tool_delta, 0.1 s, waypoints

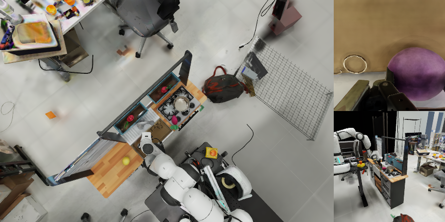R -185 1549 46, -19 96 20, -72 0 -70, 56. Camera 1499, 0 98 18, 100 0 0

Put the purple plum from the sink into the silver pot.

R501498413500500500460
